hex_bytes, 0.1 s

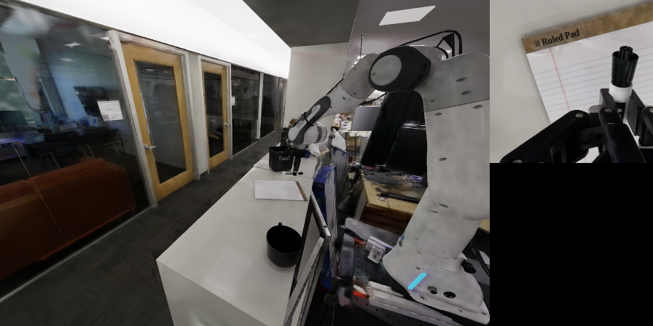R 311 450 907, -3 100 5, -30 4 -95, 16. Camera 567, 1 40 92, 100 -2 0

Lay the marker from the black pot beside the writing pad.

8017948237FF7EC831FFF
